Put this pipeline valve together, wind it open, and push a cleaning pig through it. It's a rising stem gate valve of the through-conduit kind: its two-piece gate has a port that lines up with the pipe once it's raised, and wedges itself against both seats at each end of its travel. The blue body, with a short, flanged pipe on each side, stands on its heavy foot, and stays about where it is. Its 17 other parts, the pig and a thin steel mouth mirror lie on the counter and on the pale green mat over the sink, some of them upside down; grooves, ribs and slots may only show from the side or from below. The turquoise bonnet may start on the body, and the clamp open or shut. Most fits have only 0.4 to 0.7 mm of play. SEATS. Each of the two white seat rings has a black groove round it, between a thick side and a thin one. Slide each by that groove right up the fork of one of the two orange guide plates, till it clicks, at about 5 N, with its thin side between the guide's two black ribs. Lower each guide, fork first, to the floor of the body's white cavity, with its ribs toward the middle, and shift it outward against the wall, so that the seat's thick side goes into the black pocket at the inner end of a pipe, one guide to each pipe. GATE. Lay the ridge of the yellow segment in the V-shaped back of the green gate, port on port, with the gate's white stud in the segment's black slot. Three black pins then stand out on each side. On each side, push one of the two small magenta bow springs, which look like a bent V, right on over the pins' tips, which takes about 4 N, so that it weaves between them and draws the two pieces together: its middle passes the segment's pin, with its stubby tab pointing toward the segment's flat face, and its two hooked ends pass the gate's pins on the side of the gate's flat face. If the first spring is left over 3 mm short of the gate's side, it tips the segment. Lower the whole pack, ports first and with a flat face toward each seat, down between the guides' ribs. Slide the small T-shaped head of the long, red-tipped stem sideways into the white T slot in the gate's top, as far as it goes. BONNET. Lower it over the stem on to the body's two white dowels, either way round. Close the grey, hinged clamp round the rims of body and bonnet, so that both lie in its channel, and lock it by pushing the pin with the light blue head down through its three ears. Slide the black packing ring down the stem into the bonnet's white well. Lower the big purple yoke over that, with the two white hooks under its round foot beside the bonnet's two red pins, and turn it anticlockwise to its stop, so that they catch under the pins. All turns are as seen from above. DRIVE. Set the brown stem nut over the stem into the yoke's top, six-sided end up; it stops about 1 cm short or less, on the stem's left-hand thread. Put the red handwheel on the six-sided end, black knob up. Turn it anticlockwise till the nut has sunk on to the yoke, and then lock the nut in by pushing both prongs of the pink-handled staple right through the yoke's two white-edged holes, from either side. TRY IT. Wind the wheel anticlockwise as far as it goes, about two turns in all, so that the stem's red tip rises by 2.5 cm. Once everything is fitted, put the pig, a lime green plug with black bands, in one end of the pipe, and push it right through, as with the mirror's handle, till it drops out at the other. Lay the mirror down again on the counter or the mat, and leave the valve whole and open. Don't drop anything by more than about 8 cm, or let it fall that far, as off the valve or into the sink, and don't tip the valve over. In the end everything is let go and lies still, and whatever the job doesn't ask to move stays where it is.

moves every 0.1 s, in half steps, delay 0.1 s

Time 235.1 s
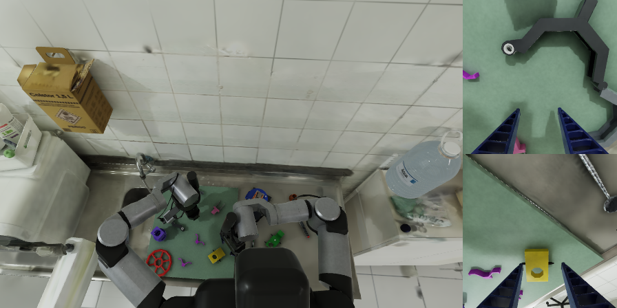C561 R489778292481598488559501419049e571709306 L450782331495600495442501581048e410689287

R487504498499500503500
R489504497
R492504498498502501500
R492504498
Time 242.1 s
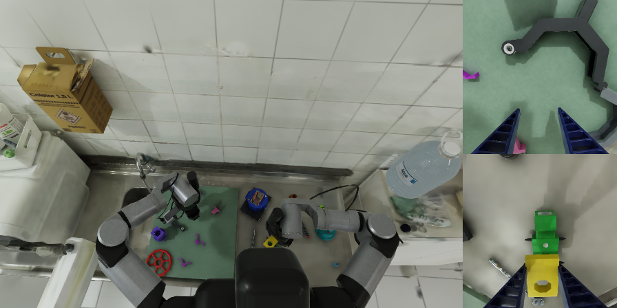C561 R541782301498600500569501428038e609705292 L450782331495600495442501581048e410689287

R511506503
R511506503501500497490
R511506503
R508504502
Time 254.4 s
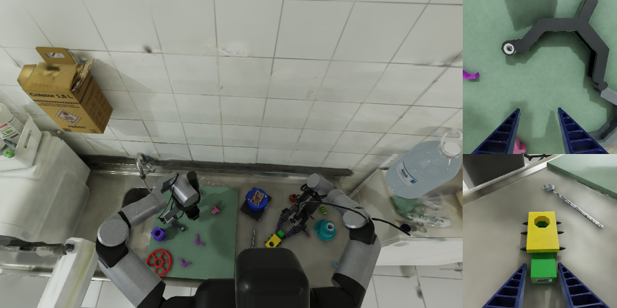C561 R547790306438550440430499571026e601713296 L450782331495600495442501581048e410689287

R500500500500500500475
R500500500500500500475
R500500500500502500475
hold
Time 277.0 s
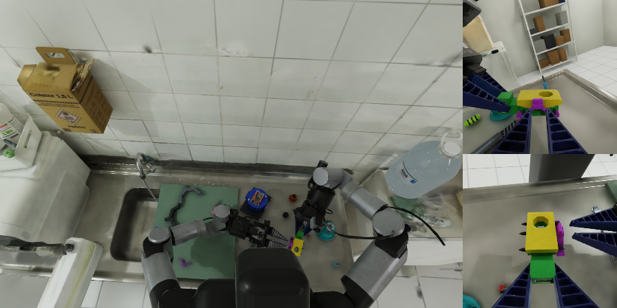C561 R564769301468570436406484530026e611691290 L552767294594500466467525409019e431740288

L493500504
L493500504
L493500504
L493500504
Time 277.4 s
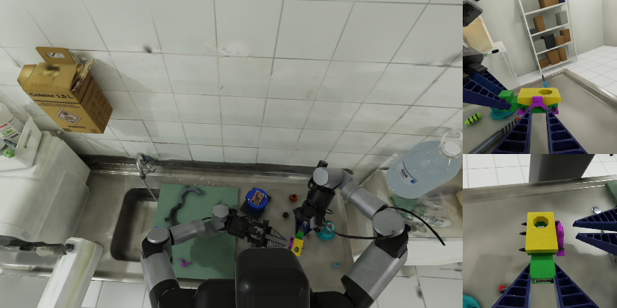C561 R564769301468570436406484530026e611691290 L551767295594500466467525409019e430740288

L496498505
hold
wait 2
L487500498504504502505
L476502495510510506505
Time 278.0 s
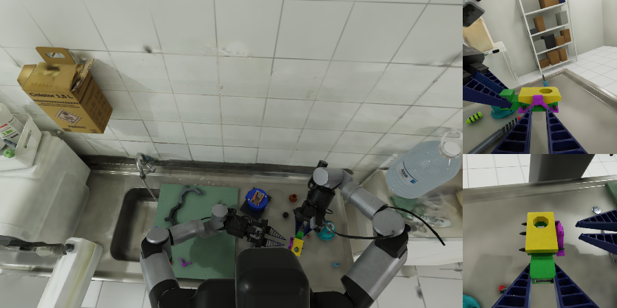C561 R564769301468570436406484530026e611691290 L549767295594500465466526409021e429738289

L471504494512512509500
L473502493512514509500
L483502494507510505500
L484502496507506505500
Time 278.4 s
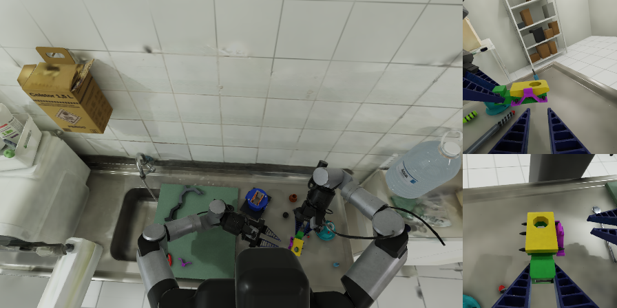C561 R564769301468570436406484530026e611691290 L544767294590508458457531415023e427733291

L474504494508508507500
L471500494511512507500
L472500495511512507500e493460516
L476500495508510507500e495462515
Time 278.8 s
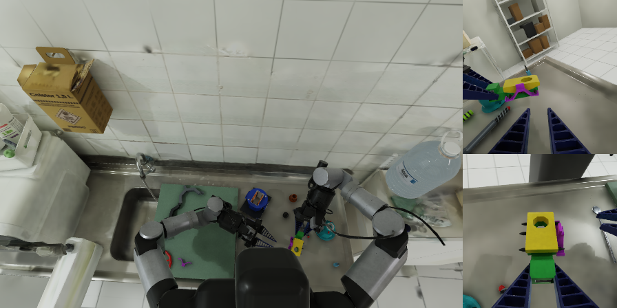C561 R564769301468570436406484530026e611691290 L538767293587515453450534420023e426729292

L475502493508508507500
L473502493510510506500
L471502494511510507500
L472500495511510507500
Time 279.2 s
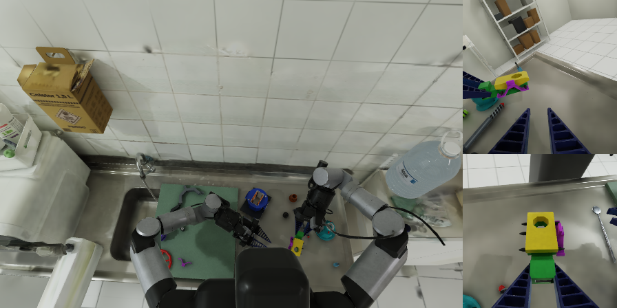C561 R564769301468570436406484530026e611691290 L533768292583523449444537426023e424723294

L471500494508510507500
L481500495505506504500
L481502495506506506500e498470508
L474502492508510507500e498464508
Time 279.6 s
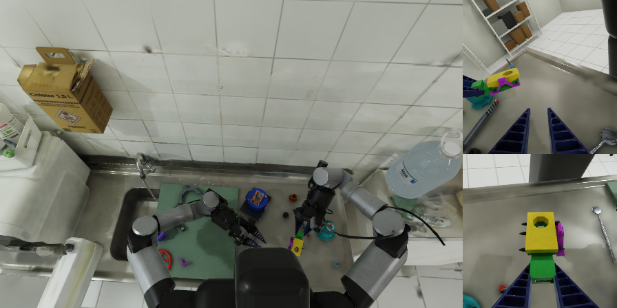C561 R564769301468570436406484530026e611691290 L528768291579529446439538431023e422718295

L470500496510510506500
L471502494508510507500
L471502494508508507500
L476500495507508505500
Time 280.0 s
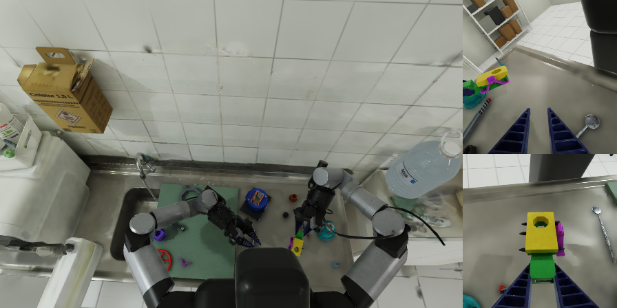C561 R564769301468570436406484530026e611691290 L522768291574536443433539437023e421712295

L475500493507508505500
L474500494507508505500e497466502
L469500495508508507500e497464502
L469502495509510508500
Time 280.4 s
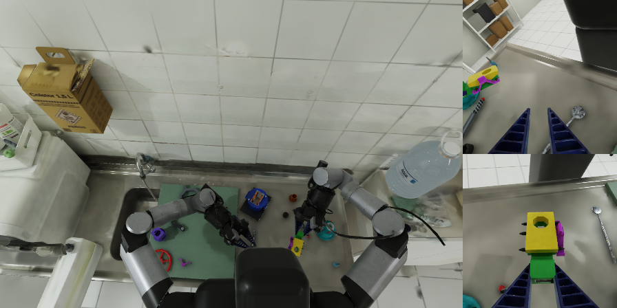C561 R564769301468570436406484530026e611691290 L516768290569542441428540443023e419707295

L471500494508510507500
L474500494507508505500
L472502495507508505500
L471502494507508505500
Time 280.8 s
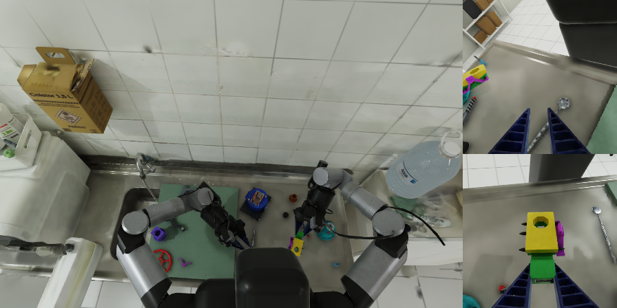C561 R564769301468570436406484530026e611691290 L510769289564548440423540450023e418703295

L471500494508508507500e496470498
L471500494508510507500e496468498
L472500495510510506500
L469502495508508507500
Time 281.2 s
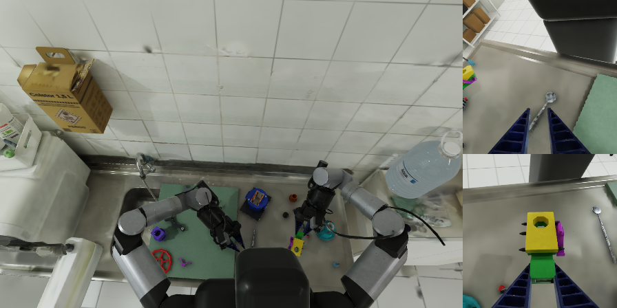C561 R564769301468570436406484530026e611691290 L504769288558555439418540458023e417698294

L481500495505506504500
L482500497504506502500
L476502495506508503500
L471502494508508507500
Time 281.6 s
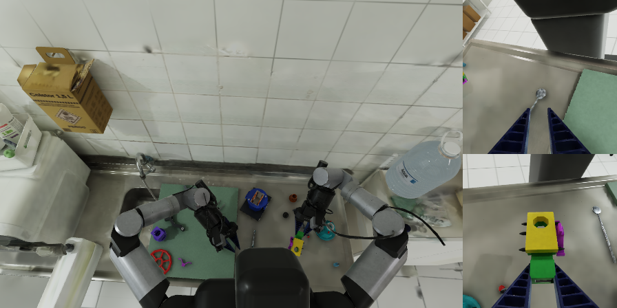C561 R564769301468570436406484530026e611691290 L500769288554559439416539463023e415696293

L471502494508508507500
L471500494507508505500
L471502494507508505500
L482500497505506504500
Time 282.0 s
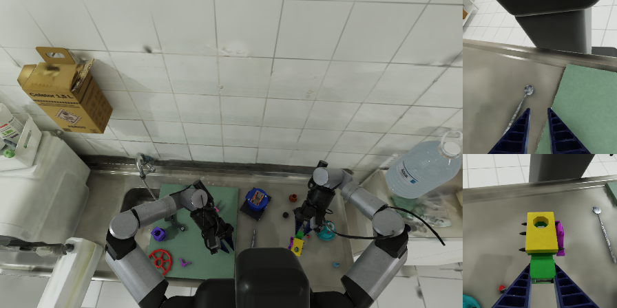C561 R564769301468570436406484530026e611691290 L494769287548564440412537470023e413693291

L481500495505506504500
L474502494507508505500
L469502495508508507500
L472502495508508507500
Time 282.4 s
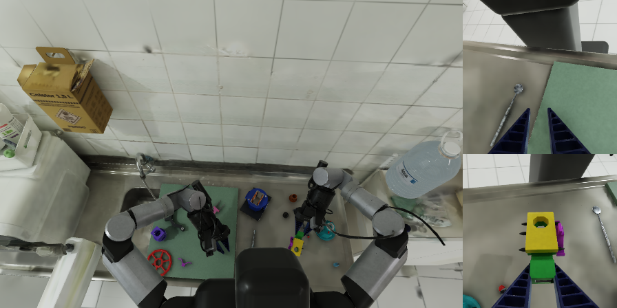C561 R564769301468570436406484530026e611691290 L489770286542569441410535476023e412690289

L471502494507508505500
L471502494507510505500
L481502495505506504500
L482502497505506504500
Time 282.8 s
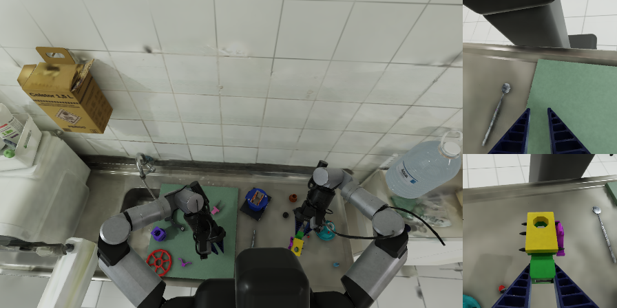C561 R564769301468570436406484530026e611691290 L484770285537573443407533482023e410688287

L475504496507508505500
L471502494507508505500
L470502492508508507500
L471504494508508507500
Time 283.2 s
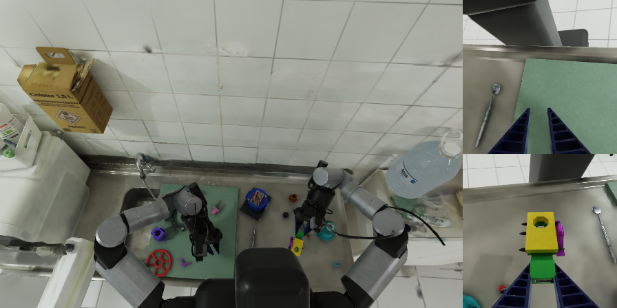C561 R564769301468570436406484530026e611691290 L478771285531578445405530489023e409686285

L473502493507510505500
L471504494507510505500
L472504495508508507500
L471504494508508507500
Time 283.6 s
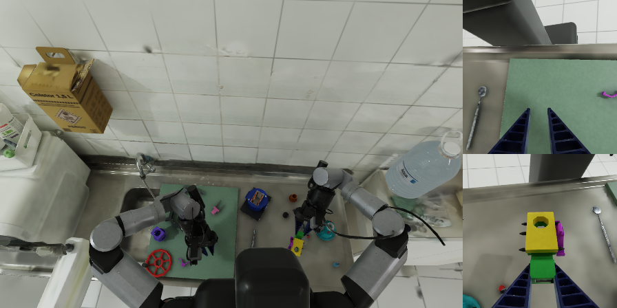C561 R564769301468570436406484530026e611691290 L472771284524582448404527497023e407684283

L471504494508510507500
L471504494508510507500
L475504493507508505500
L474504492507508505500
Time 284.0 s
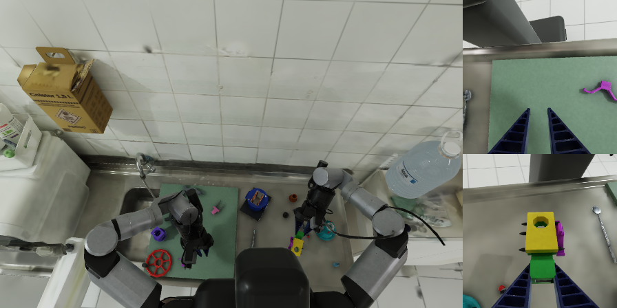C561 R564769301468570436406484530026e611691290 L466772283518586452403522504023e405682280

L473506493508508507500
L473506493508510507500
L473506493508510507500
L471506494508510507500e486506483
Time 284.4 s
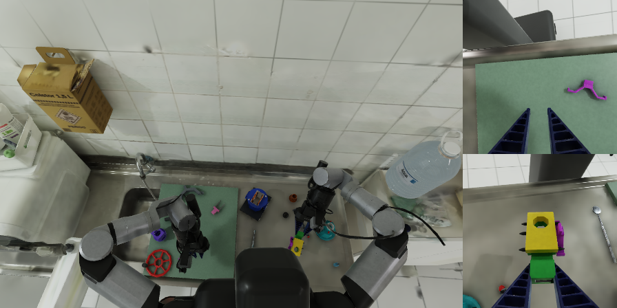C561 R564769301468570436406484530026e611691290 L460774282511590457402517512023e403681277

L478504494506506503500e488508486
L482506492506506503500
L478508494507508505500
L477508492506508506500
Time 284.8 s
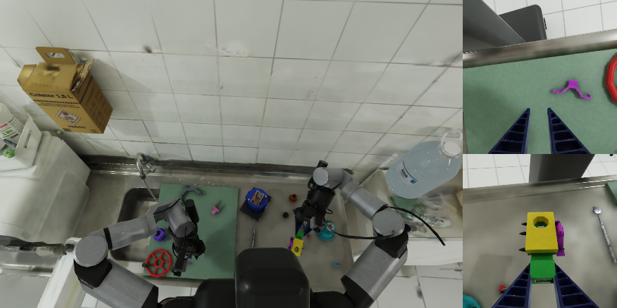C561 R564769301468570436406484530026e611691290 L455775281505592462402513518023e401681274

L478508494507508505500
L483506494507508505500
L485504495505506504500
L486504496505506504500
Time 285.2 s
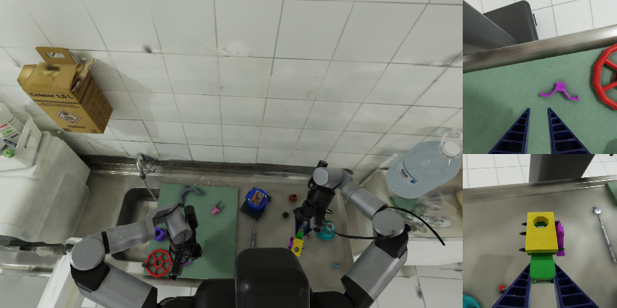C561 R564769301468570436406484530026e611691290 L452776280500594466403509523023e399681272

L489504497
L493504495504504502500
L491506496504504502500
L490504494504504502500
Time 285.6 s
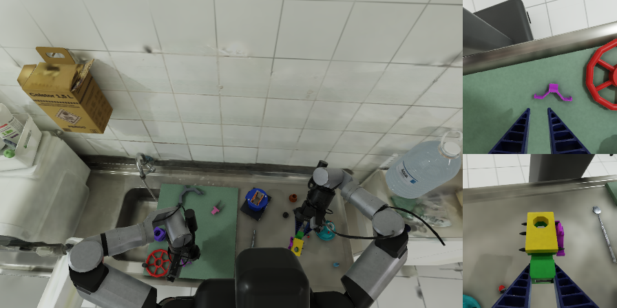C561 R564769301468570436406484530026e611691290 L449777280497595469404506526023e399681271

L491504496
L493504495501504502500
L494506497502504503500
L493504495
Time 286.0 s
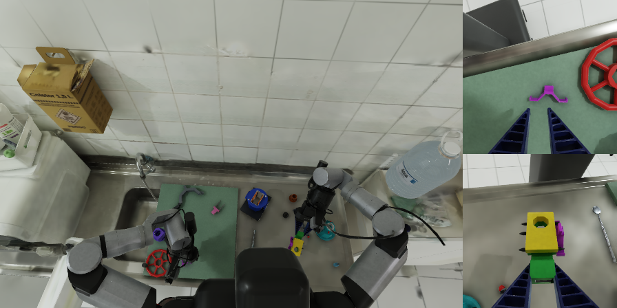C561 R564769301468570436406484530026e611691290 L448778280495596471404503528023e398681270

L493504495501504502500
L493504495
L494504494503502501500
L493504495504502502500
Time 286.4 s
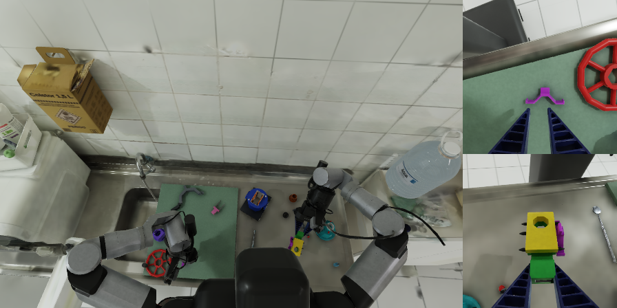C561 R564769301468570436406484530026e611691290 L446779279493596473405502530023e398681269

L494504494
L493504495501504502500
L494504497
L493504495501504502500
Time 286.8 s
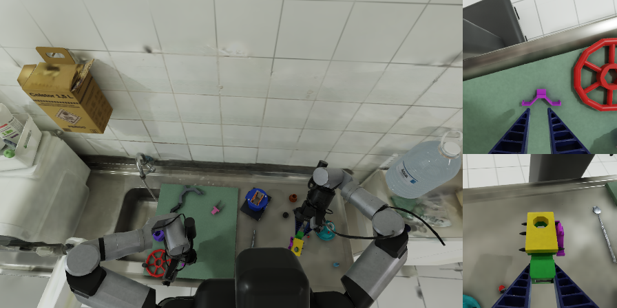C561 R564769301468570436406484530026e611691290 L445779279492596475405500532023e397681268

L493504495
L497502495
hold
Le496510498
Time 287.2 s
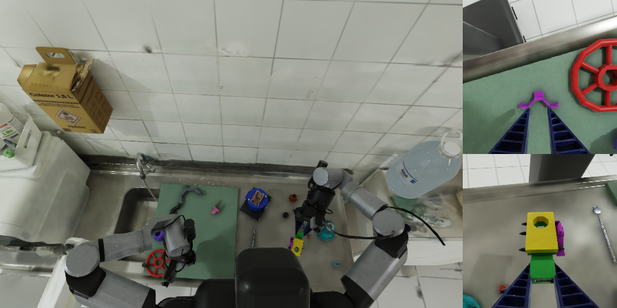C561 R564769301468570436406484530026e611691290 L444779279491597475405500533023e397681268

Le496510498
hold
hold
hold
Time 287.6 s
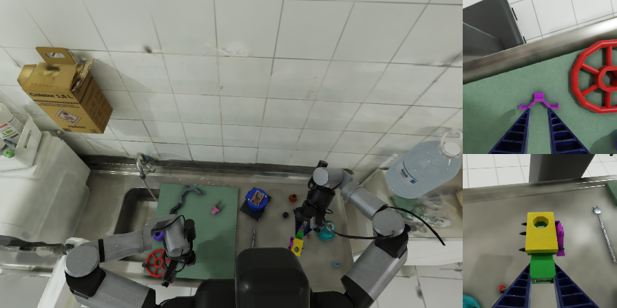C561 R564769301468570436406484530026e611691290 L444780278491596475406500533023e397682268

L499508498
L498514497
L499514494
L500514493
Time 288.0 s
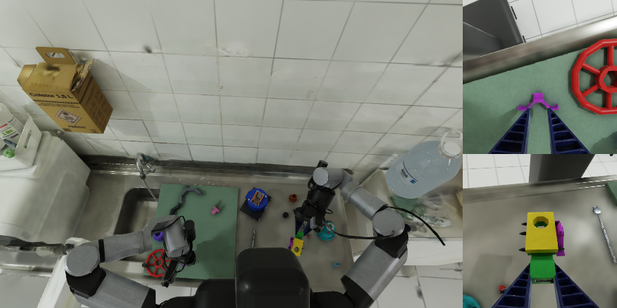C561 R564769301468570436406484530026e611691290 L444781278491597476406499533023e397683268

L501514495
L501512495
L500510496
L500510496
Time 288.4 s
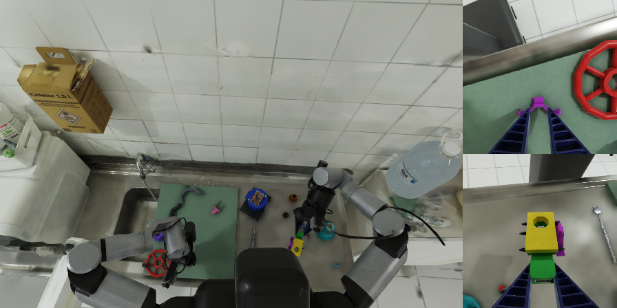C561 R564769301468570436406484530026e611691290 L444784278491597476406499533023e397683269

L500510496
L500508496
L500508496
L500508496
